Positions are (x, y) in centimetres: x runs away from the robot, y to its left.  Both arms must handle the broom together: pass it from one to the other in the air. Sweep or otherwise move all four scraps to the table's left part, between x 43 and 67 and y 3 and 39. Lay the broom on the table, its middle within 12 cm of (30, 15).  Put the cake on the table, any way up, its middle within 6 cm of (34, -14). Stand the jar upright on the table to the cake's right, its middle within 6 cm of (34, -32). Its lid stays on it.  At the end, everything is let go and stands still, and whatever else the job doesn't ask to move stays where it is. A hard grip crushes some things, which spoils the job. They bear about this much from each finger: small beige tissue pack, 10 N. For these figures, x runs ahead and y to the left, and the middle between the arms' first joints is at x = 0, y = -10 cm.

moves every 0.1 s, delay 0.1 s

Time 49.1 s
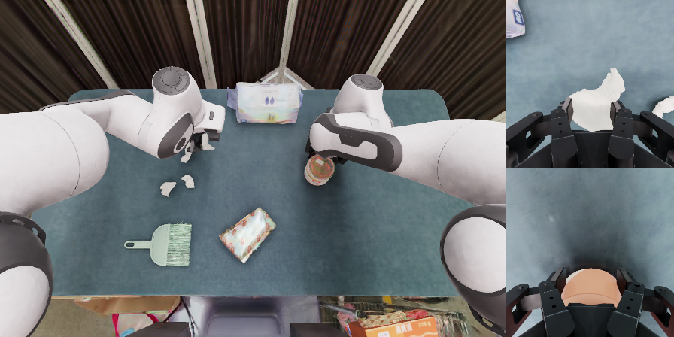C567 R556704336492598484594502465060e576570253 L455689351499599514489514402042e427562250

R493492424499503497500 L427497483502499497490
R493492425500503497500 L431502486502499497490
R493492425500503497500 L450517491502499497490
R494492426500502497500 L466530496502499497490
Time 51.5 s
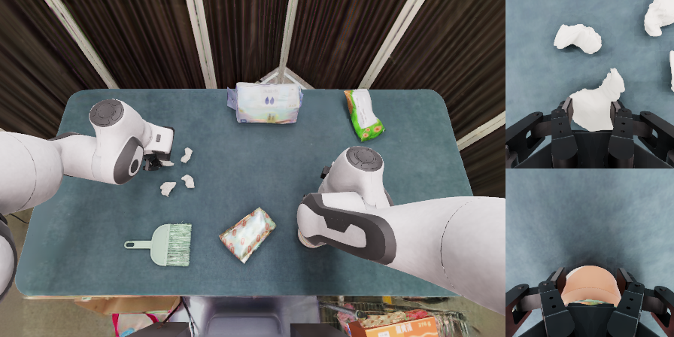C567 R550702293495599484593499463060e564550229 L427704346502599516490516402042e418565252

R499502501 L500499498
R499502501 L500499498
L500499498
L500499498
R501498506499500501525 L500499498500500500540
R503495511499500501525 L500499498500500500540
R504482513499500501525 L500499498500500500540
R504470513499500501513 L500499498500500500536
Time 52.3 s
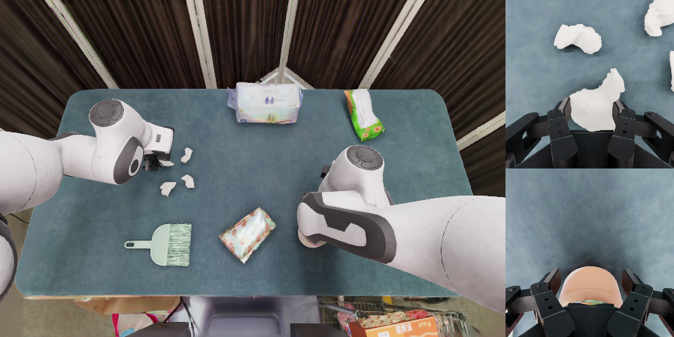C567 R550701295494599484593500463083e563550228 L427704346502599516490516402061e418565252

R505452510 L500493498500500500524
R506437505 L500487498500500500512
R506434501501499497500 L500470498
R507438498502499495500 L500453498
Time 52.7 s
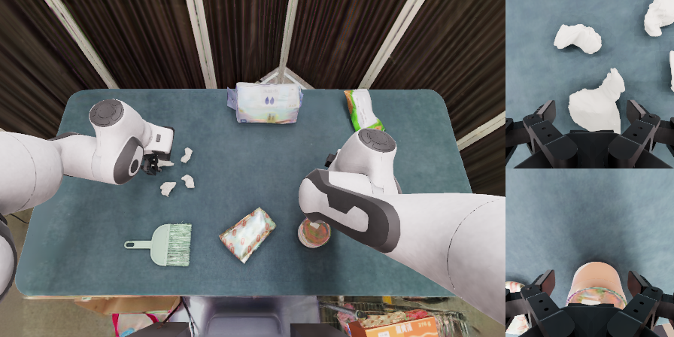C567 R549688298490598483593503462085e558547222 L427703346502599516490516402084e418563251

R507453496501499495500 L500438496
R505467495501500496500 L499430494
R503482496 L499435491
R502492496 L500444489
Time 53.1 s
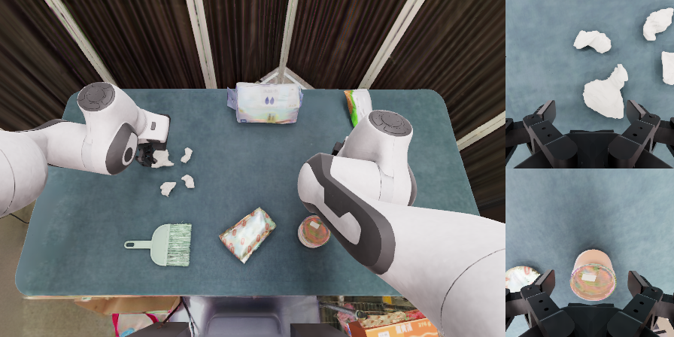C567 R550676298494599485593500463085e550545212 L427686348500599517491517402084e420558244

R502497496 L501462488498502499500
R502498496 L502476489498502498500
R502498496 L502488490498502498500
R502498496 L503495491498502497500
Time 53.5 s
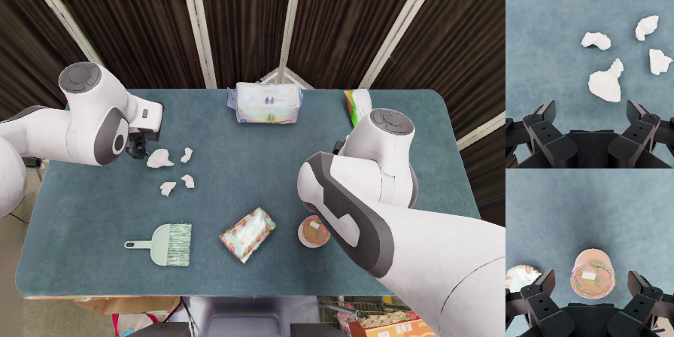C567 R550676298494599485593500463085e549544210 L427676347499598518491517402084e422553237

R502498497 L502497492498502497500
R502498498 L502497492498502497500
R502498498 L503496493498502497500
R502498499 L503495494498502497500
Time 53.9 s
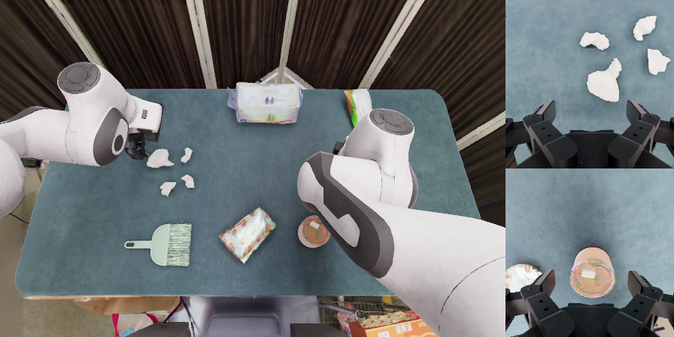C567 R550676297494599484593500463085e549544210 L427677346500599517491517402084e422553237

R502498499 L502495495498502498500
L501495496
L500496497
L501498499
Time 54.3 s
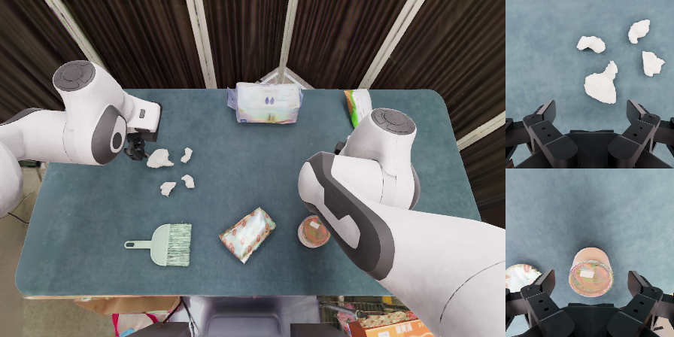C567 R551675297494599484593500463085e548544210 L427675345502599515490515402084e422553236

hold
hold
hold
hold
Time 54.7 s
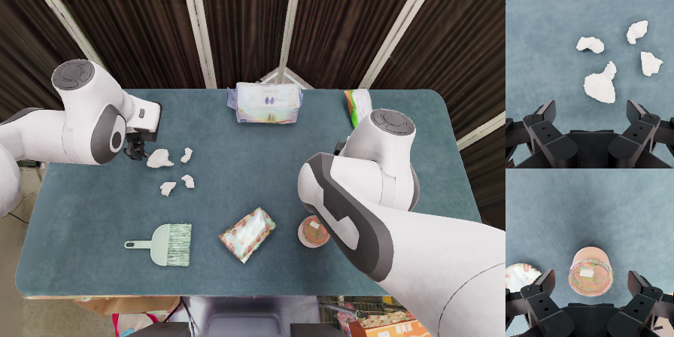C567 R551675297494599484593500463085e548544209 L427675345501599515490515402084e422552236

hold
hold
hold
hold
